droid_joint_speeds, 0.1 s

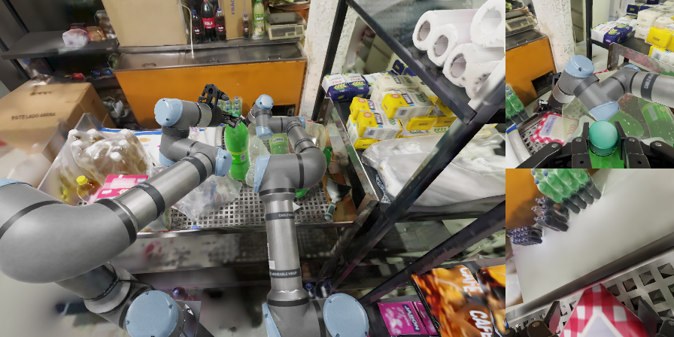R joints 95 -24 42 -133 -73 32, 937 45 32, 37 33 -87, -30 -84 -45, 88. L joints 67 -88 111 -168 -104 9, 620 59 366, 63 -53 -56, -64 -77 0, 31. Camera -120 -25 940, 65 2 -76, 1 -100 -2

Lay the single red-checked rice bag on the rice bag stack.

[0.15, 0.12, -0.36, 0.46, -0.51, 0.00, 0.00, 0.00, 0.00, 0.00, 0.00, 0.00, 0.00, 1.00]
